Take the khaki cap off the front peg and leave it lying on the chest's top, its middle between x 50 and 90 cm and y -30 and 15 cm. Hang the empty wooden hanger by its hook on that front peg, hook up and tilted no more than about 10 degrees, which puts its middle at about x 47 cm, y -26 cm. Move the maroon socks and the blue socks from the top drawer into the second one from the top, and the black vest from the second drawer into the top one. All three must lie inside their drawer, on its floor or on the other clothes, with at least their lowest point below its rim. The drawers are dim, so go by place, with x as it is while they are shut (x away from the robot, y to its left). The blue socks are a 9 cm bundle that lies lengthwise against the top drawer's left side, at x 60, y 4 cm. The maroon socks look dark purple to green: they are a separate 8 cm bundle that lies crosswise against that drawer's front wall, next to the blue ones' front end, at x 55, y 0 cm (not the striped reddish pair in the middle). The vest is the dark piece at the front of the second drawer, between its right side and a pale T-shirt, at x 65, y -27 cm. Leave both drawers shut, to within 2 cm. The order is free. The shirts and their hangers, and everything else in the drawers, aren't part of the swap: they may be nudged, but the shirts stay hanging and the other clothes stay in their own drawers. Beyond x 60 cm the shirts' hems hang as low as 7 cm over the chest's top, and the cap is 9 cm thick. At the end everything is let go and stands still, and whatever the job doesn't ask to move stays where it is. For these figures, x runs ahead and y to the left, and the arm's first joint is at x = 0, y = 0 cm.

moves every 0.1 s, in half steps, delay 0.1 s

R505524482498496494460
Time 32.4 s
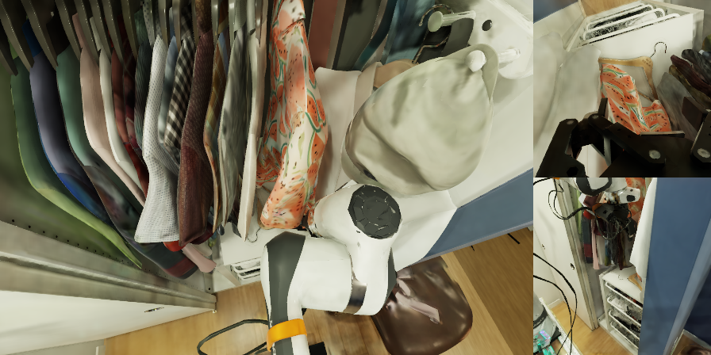C561 R526657300493597525400492503088e521587164

R513548465496492487460
R519568449494488481460
R516556454497488482460
R517558449499488482469
R520558446500486479478
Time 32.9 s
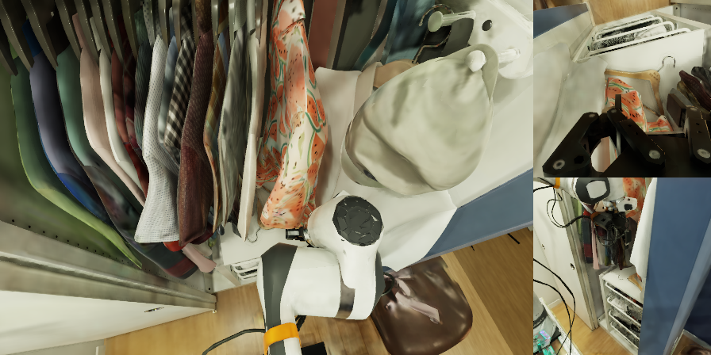C561 R527668295499598520400499499049e520587162

R524568439500484477487
R521554448501486481500
R519558451500484479500
R520562453500482477500
R521572448497480476500
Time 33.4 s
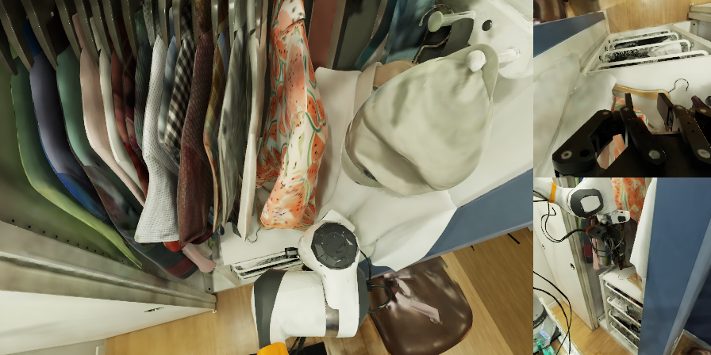C561 R529680286509598517401510491036e519588159

R517558458499484482500
R518562460499482482500
R518564462498480480500
R518574460497478476500
R515562466498482480500
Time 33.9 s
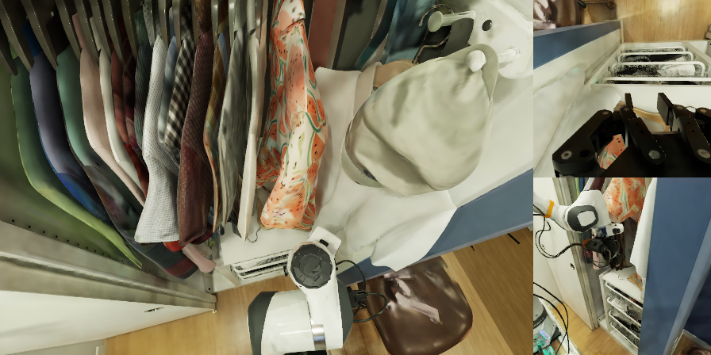C561 R531694279519597515404521480036e518588158

R513566473498480480500
R512572478498480480500
R512584478498478478500
R510572483499484482500
R505576488499482482500
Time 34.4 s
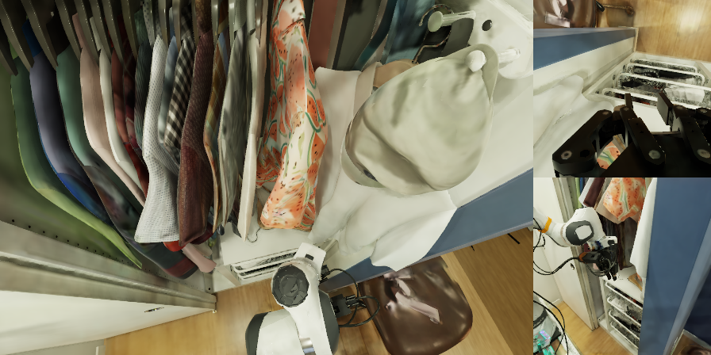C561 R533708273529595515411532466036e515587161

R502580493499480482500
R501590496498478480500
R499576496498484484500
R496582501496482487500
R493584506496480487500
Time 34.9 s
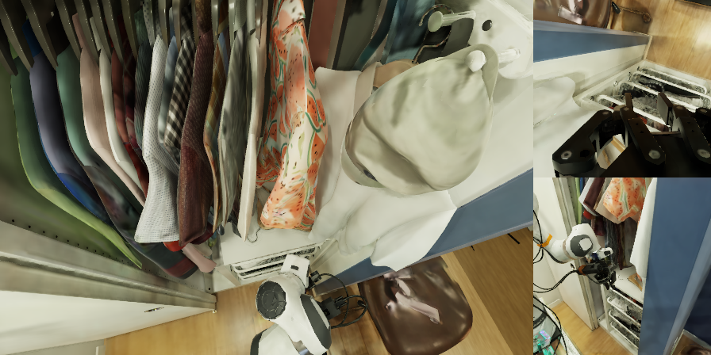C561 R533722271538591518421541454036e513586173

R493594510498476484500
R491578513499482490500
R487582520497480490500
R487584527499478490500
R485594529499476488500
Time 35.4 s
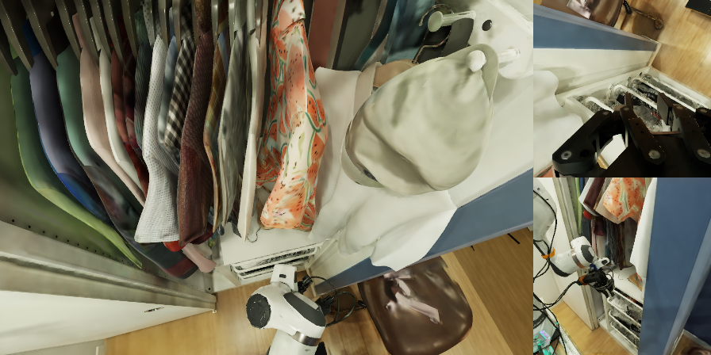C561 R531736270544587522434548442036e514587191

R489580526499482490500
R487586529499482490500
R487588533501478489500
R485596535502476487500
R484582532501480489500
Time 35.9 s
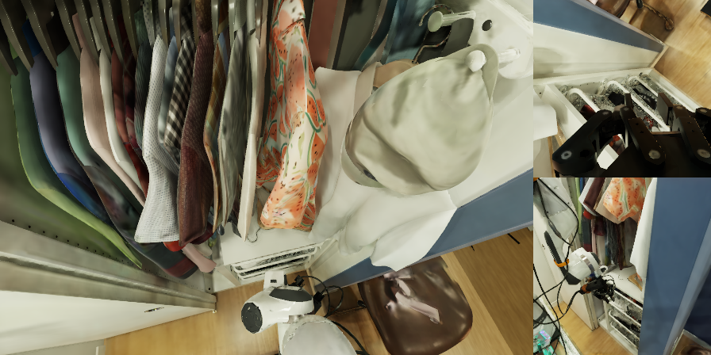C561 R530751271546584528448551432036e519592210

R479586535501480489500
R476588538503476489500
R474596541505472488500
R479582535504478493500
R477586538504478493500
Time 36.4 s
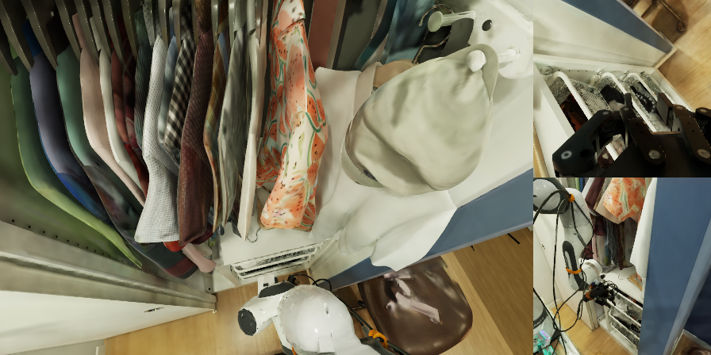C561 R527765274547581535463554424036e522602227

R479588541504478491500e490582588
R476594546505474490500e484590590
R480580539506480492500
R481584541506478492500
R481586543505476490500
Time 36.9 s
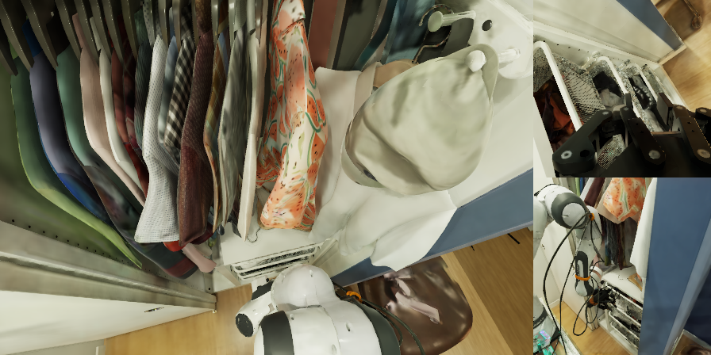C561 R523779279545579542477556420036e521615241

R481592549505474490500
R485580542506480492500
R482582545505478490500
R481584549505476490500
R478590554507474490500
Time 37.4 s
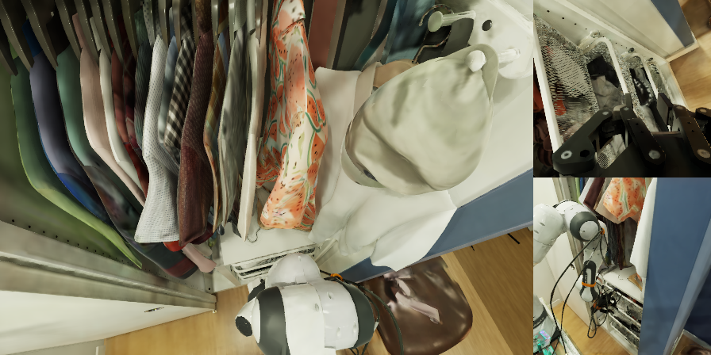C561 R519793284543575550492558419036e519629250

R483576549505478490500
R485576548505478490500
R485572548505478488500
R485566548505478488500
R486560546504480491500
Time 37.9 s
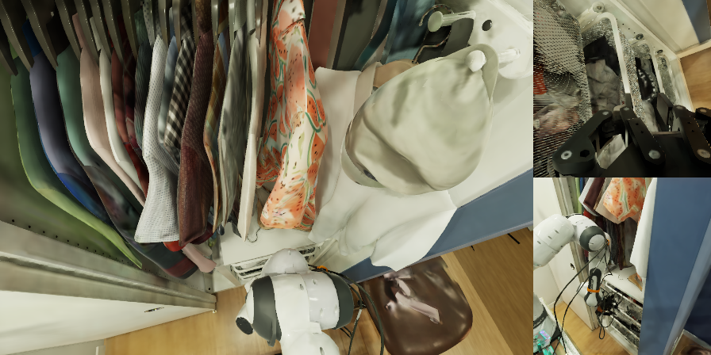C561 R516806290540572557504560420036e516642256

R489550541504482491500
R492540538504484493500
R495532533504486493500
R496526528504488493500
R495522526504488493500
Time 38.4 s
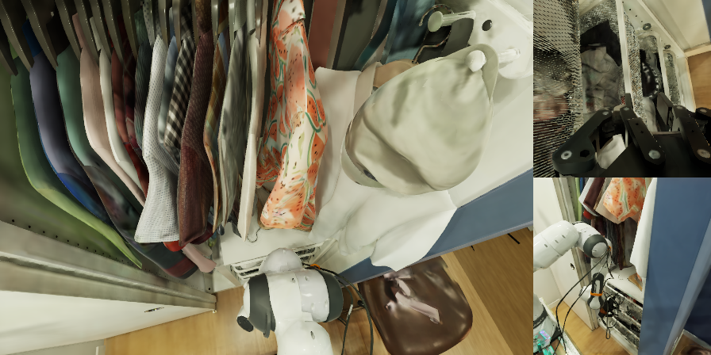C561 R514813294537571560512560421036e514651258

R495520526504490493500
R495520526503490495500
R496518524503490495500
R498512521503492495500
R501508516503494495500
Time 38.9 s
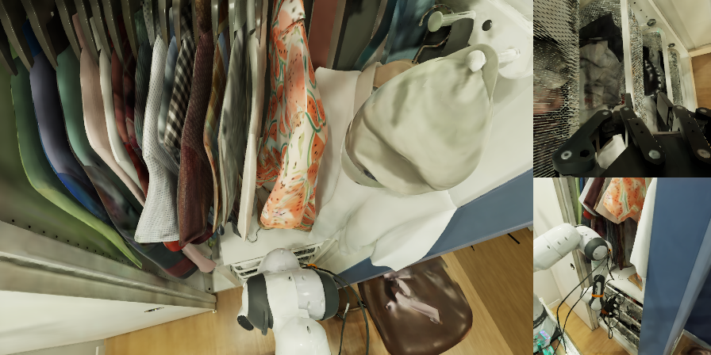C561 R513816296536570562515561422036e513654258

R500504515503494497500
R500502515503494497500
R502500514503494497500
R501500512
R500500508
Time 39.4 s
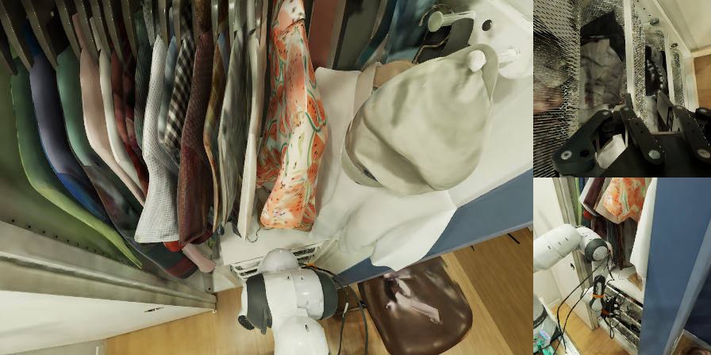C561 R513816298536569563518561423036e512655259

hold
hold
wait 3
R508514514
R515528529
R520540540
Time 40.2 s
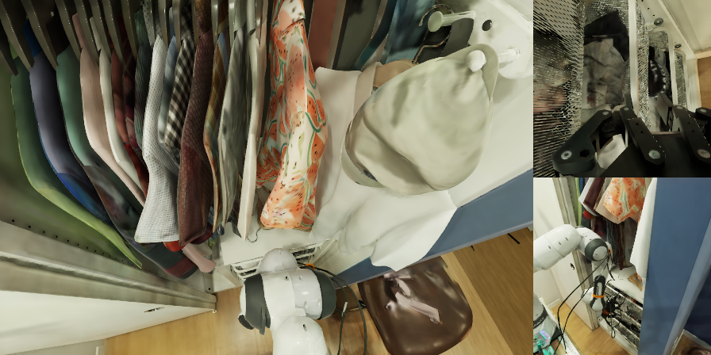C561 R514817300536568564519562424036e512657259

R523550543
R520554540
R521556536495502504500
R517550529495502504500
R515544525495502504500
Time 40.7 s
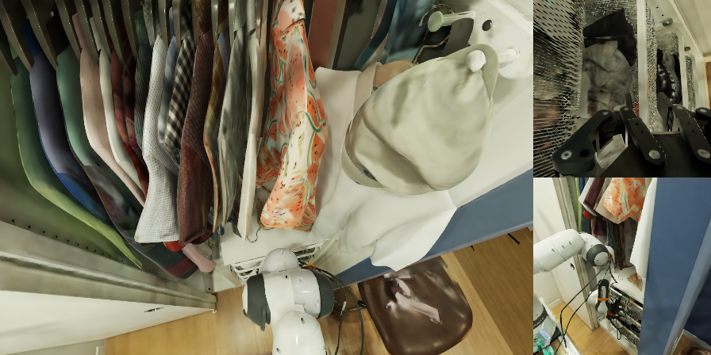C561 R517824308536566565520563425036e512664259

R510532514495502504500
R506522507495502504500e506516500
R506514484490502503500e504502501
R508510464486502502500
R513508438482500501500
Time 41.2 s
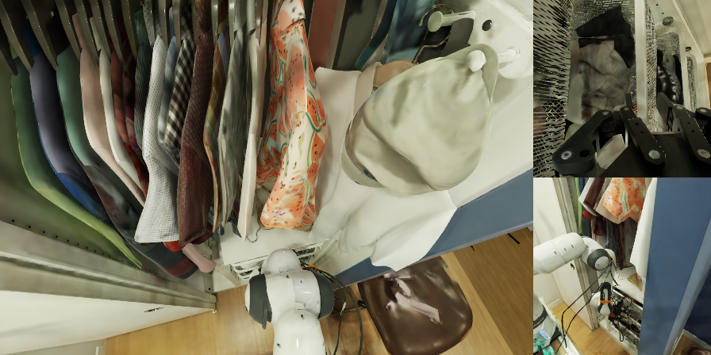C561 R519828308536568564520562424036e513667259

R519504413477500500500
R520502409477502500500
R524504387471502502500
R528504371469504501500
R528506367467504501500
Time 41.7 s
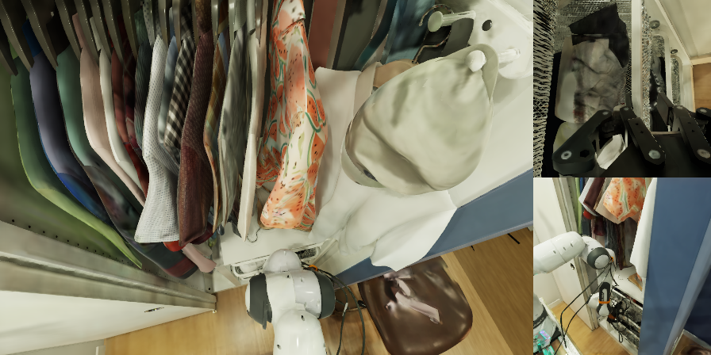C561 R521828300536572560522556420036e514665259

R530506358465504500500
R533506353463504500500
R531506354463504500500
R532506351459506501500
R532506349457506502500
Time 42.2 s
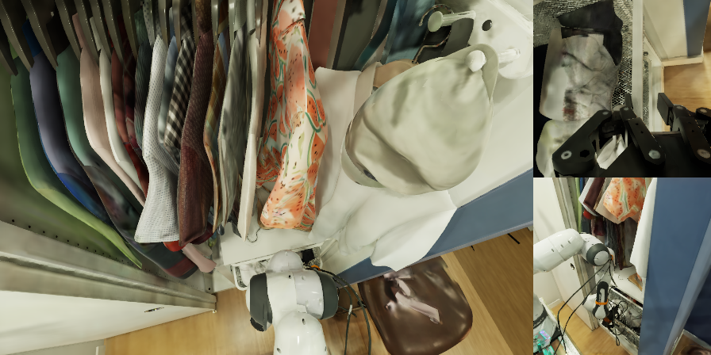C561 R525828284536579550525543413036e514661259

R531504354457506504500
R531502354457506504500
R530500352455506503500e524484497
R530498358457506502500e522486498
R528496359457508502500
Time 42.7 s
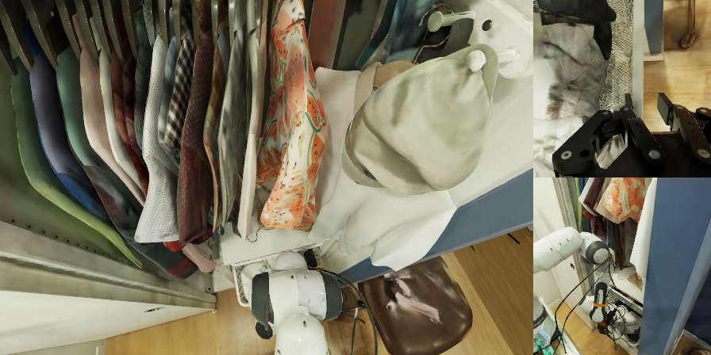C561 R529829265535588533526525407036e516659259

R529492361457508504500
R526490366459508503500
R526488366460506505500
R525488364460508505500
R524488366460508507500
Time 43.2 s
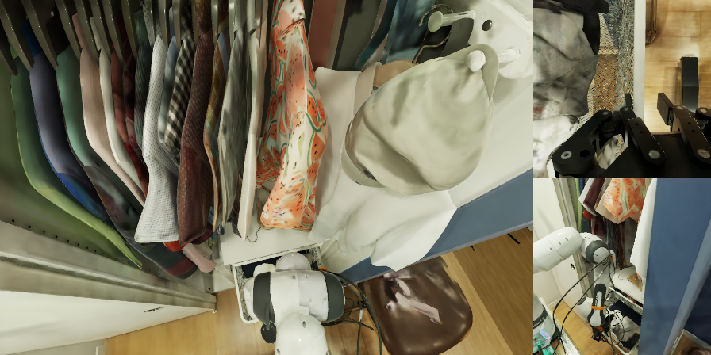C561 R533830248534593515527506404036e517659259

R523488369462510507500
R521490377465510508500
R518490387469510507500
R513490401473510506500
R510492418476508505500
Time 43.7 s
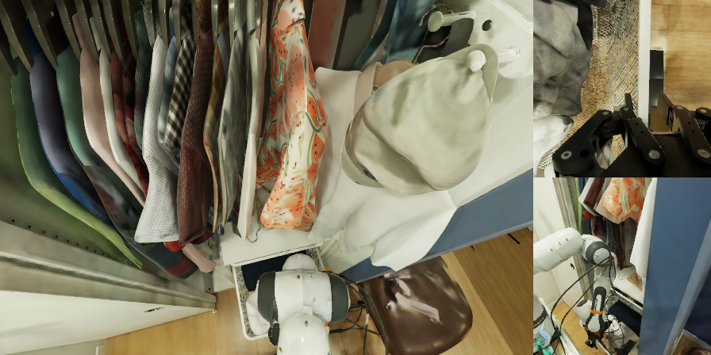C561 R537829233531595500526492404036e520660259

R506492427480508504500
R506492434482508503500e530504498
R505492436482508503500e530504498
R505492436482510503500
R504492434483510505500
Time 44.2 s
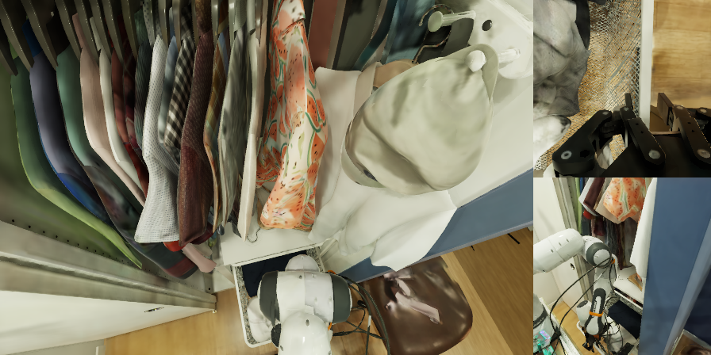C561 R538829228530595495527486405036e521661259

R504492434483510505500
R503492437485510504500
R501492444487510504500
R500492450488508503500
R497492455488508503500
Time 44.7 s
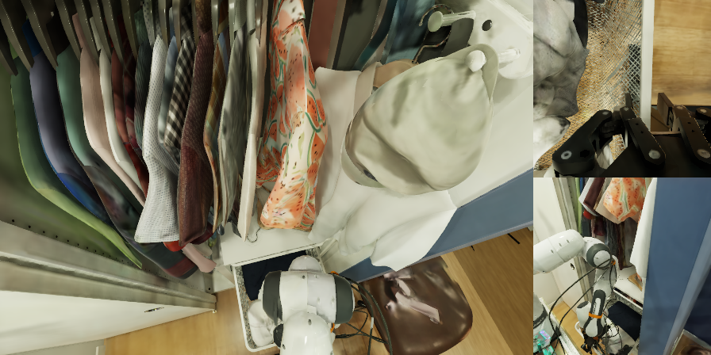C561 R539829225529595491526483405036e523662259

R499492459488508503500
R497492459490508503500
R497492459490508503500
R496492464490508503500
R496494470492506502500
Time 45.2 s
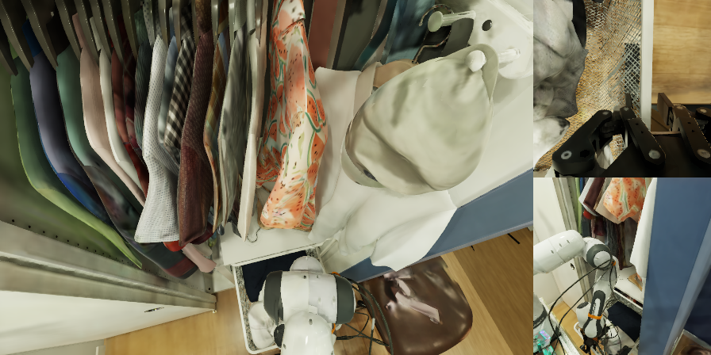C561 R539828222529595488524481405036e524662259

R493494481
R492496494
R492496502
R491498507
R492498509
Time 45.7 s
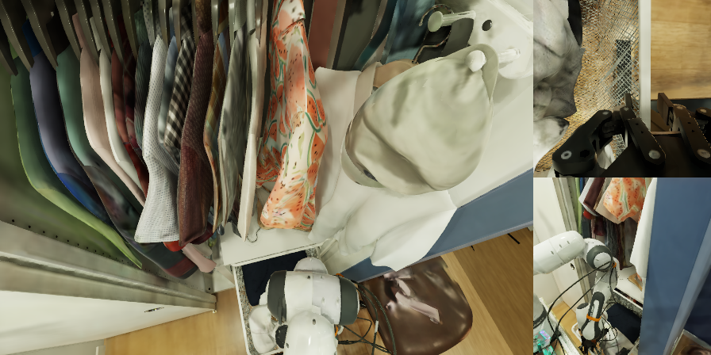C561 R539828218528595485522478405036e526662259

R494498508
R494498508
R494498508
R496498509
R501498510
R503500512
R505500511
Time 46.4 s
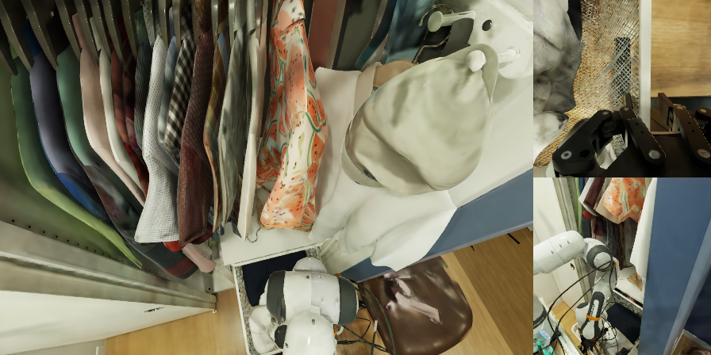C561 R538828218527595484523478405036e525662259

R506500513
R508500512
R497456526517500495500
R488414539533502493500
R475388557545502491500
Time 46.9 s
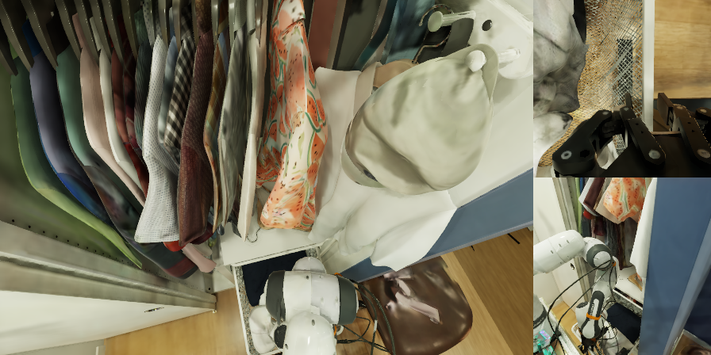C561 R538825221530595489523482404036e524657258

R465374573554504493500
R463382588557506496500e510362462
R462392594560508497500e510382462
R464410593556508501500
R468424590555508503500
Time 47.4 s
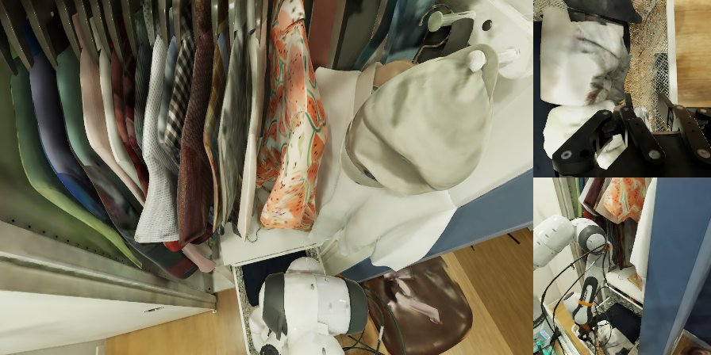C561 R530807235535592519521513403036e522639254

R475444574543506504500
R473452574543506504500
R471454579543506506500
R470462571540504507500
R467460574540504509500
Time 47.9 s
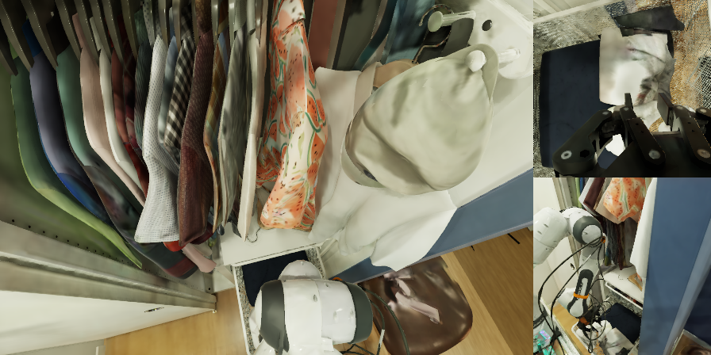C561 R526798249536584542519537409036e520631251

R464458579544504508500
R467464572540504509500
R461462576541502511500
R458460579543502511500
R464466569538500510500e463498500
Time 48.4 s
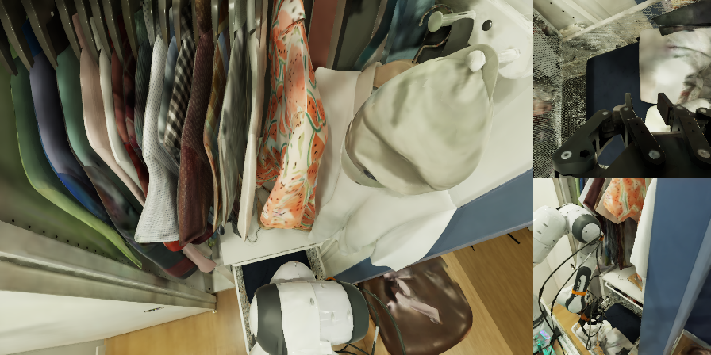C561 R522791262536572559516558420036e517629250

R460464572541500511500e457504502
R457462577543500513500
R463468567539500512500
R462468571539500514500
R462470577543500513500
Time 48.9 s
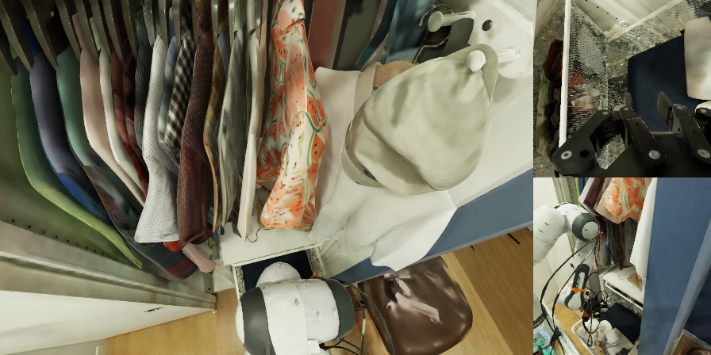C561 R516783274533557575515576436036e511630250

R467480566537500512500e462528511
R464488564535500513500e456536513
R465494560533500513500
R471494560532502512500
R480502547526502509500
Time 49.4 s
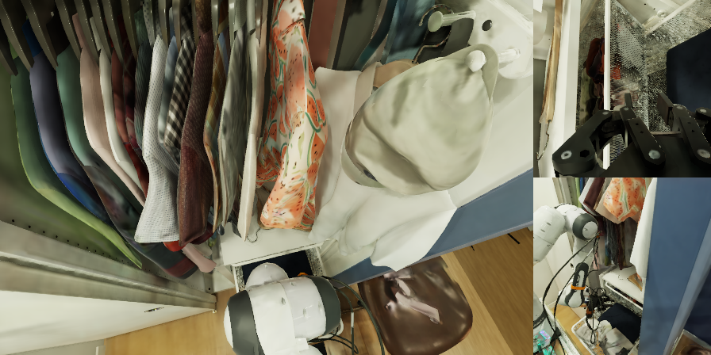C561 R511776285530540587512589455036e506631251

R487506541521502509500
R492510536519502509500
R492510531517502510500e465536510
R492512529517502508500e463534509
R489512526514502506500
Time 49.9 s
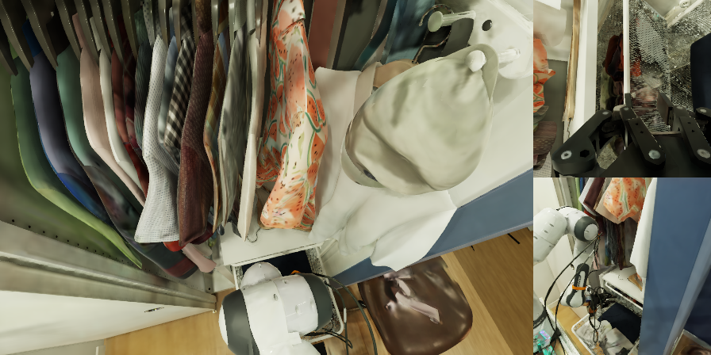C561 R509773291529531590510593465036e503634252

R489510526514502506500
R491510526514502506500
R496512522512502507500
R499516517508502506500
R499520511506502507500e481526506
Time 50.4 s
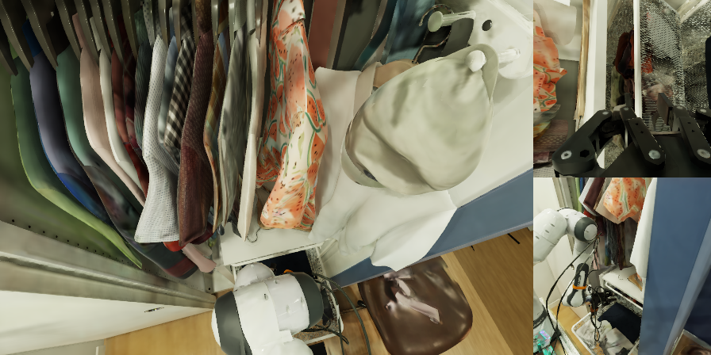C561 R508771294529525592509595471036e500636252

R498520509505502505500e481524506
R498518507504502505500
R498520507504500505500
R500518506
R501514504
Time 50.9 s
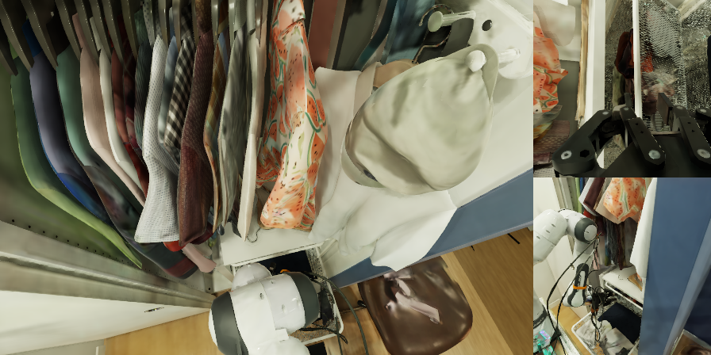C561 R507773295529525592507596472036e498637252

R501508502
hold
hold
R498496501
R498496501
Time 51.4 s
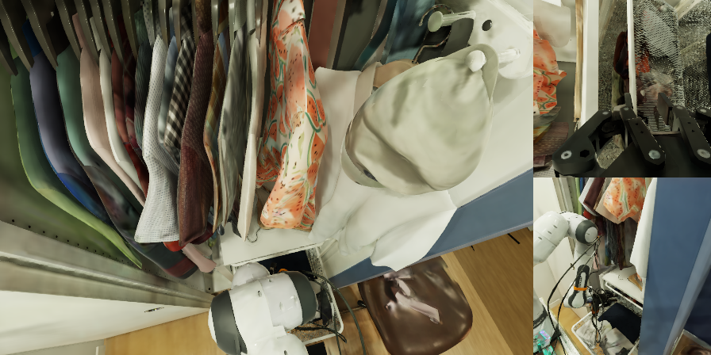C561 R507774295529524593506596473036e498639253

R498496501
R498496501
R498496501
R498496501
R498496501
R498496501
R500496500
R500496500
R502496499
R507500519
R513506538
R519512551
R520520561
R517528553e497512505
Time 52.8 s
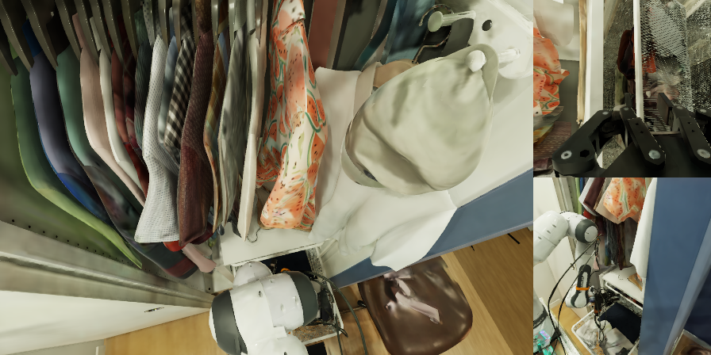C561 R509774301528522593506597475036e498639253

R517534545e493518504
R513538532
R507544525
R502542514
R500538508e487530506
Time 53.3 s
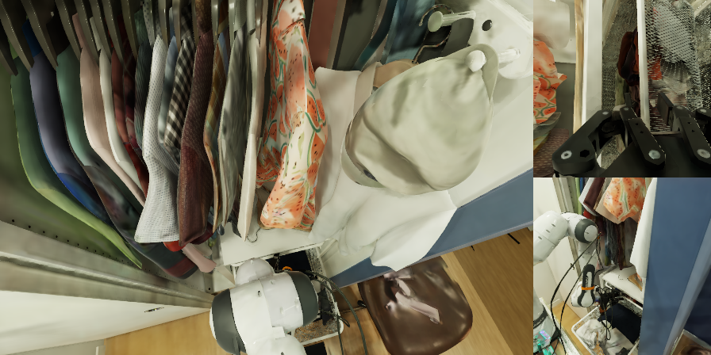C561 R512776307528523593507596475036e498639253

R505534488482502497500
R511532472467502493500
R515524456454502490500
R519516443444502487500
R524516418438500487500e516410460
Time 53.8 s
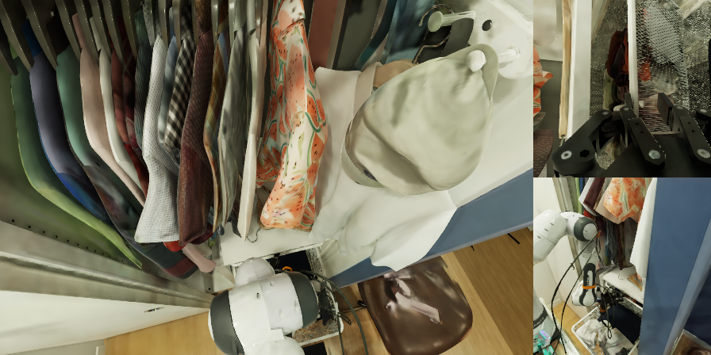C561 R512778306529535589510592461036e498635250

R530518396434498488500e521414459
R534518378432498488500
R535520367430498489500
R536520363431498491500
R536522363431498491500
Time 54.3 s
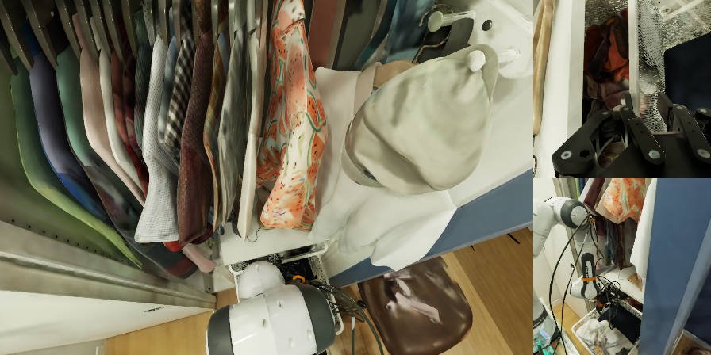C561 R515777293529561574517573433036e502620243

R535524359432496495500
R534524357433494498500
R528526382446496501500
R526526387449496504500
R524528395453496503500
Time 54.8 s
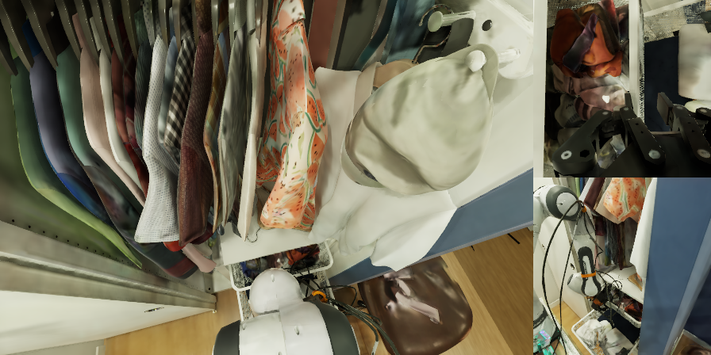C561 R519777277527580554521549416036e507611237

R522528402455496504500
R521528413461496503500
R519526420466498504500
R516526427470498502500e535510513
R514524434471498502500e535510513
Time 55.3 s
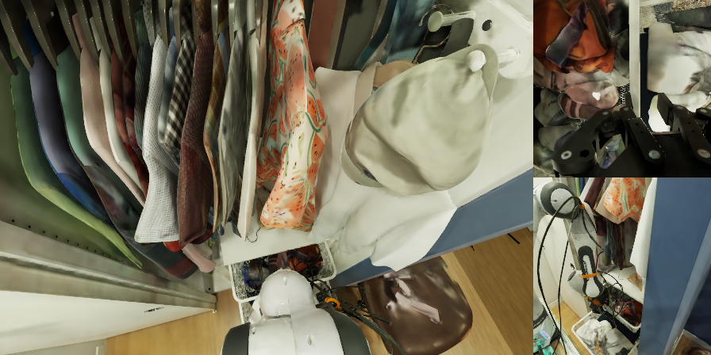C561 R521777268524588540522535409036e510609235

R513522438474498503500
R513520442476500503500
R511518445478502502500
R510518449478502502500
R510516454480502502500
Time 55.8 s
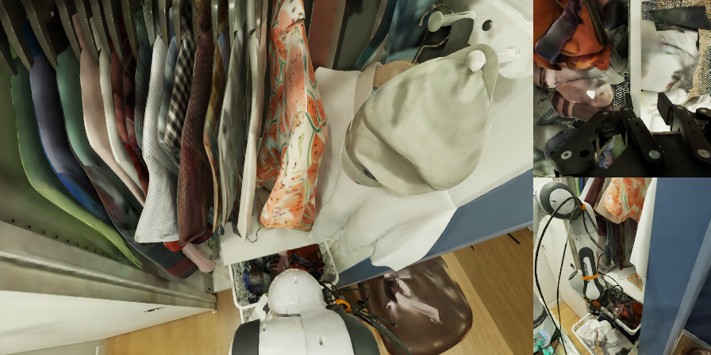C561 R522778262522592533524527407036e512609235

R507516460484502501500
R507516467486502502500
R506516471488502501500
R506516471488502501500
R504516472488502501500
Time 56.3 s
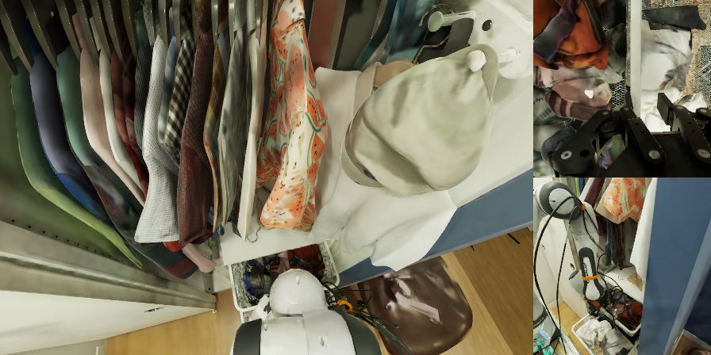C561 R523778260522593530524525406036e513609235

R505516474490502501500
R504516478492502500500
R503514482494502500500
R502514487
R500512492
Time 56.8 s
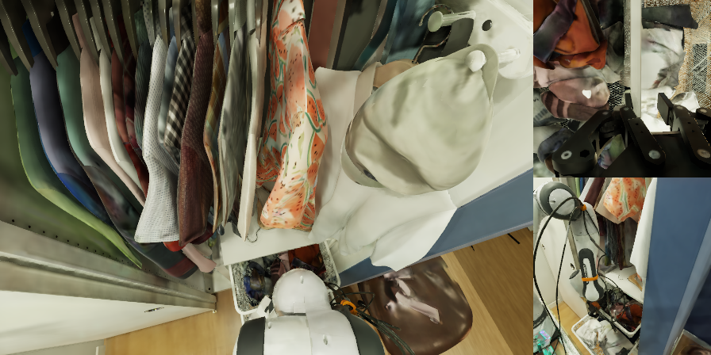C561 R523779258522594526523521405036e514609236

R501510496
R500508500
R499504504
R498500507
R496498509
